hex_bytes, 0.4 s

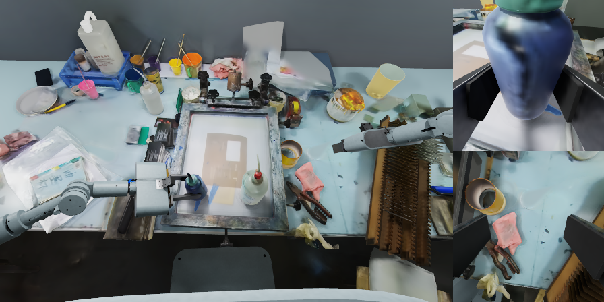R 410 603 355, -5 93 37, 99 0 13, 87. L -92 652 233, 89 42 18, 20 0 -98, 53. Base. Head -2 61. Camera 827, 1 87 49, 100 -1 0

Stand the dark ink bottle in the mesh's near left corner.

80080080080080080000071E8048637FB7FB807768800800800800800
